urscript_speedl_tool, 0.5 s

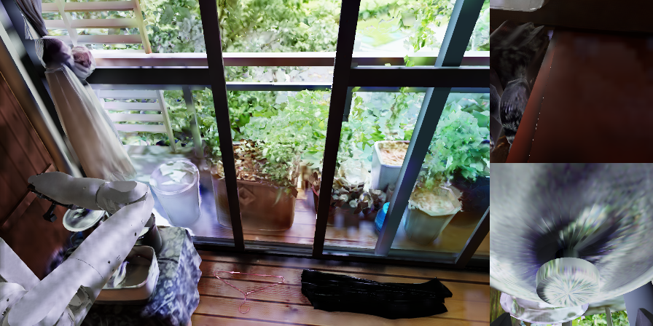R -782 1054 955, 12 94 33, -92 -2 39, 64. L -1001 862 578, -1 100 -2, -100 -1 6, 89. Camera 1707, -4 67 74, 100 7 0

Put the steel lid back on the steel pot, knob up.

speedl(in_tool([0.001, -0.003, 0.037, 0.01, 0.00, 0.00]), a=5) # right
rq_move(75) # right
speedl(in_tool([0.000, 0.000, 0.000, 0.00, 0.00, 0.00]), a=5) # left
rq_move(2) # left
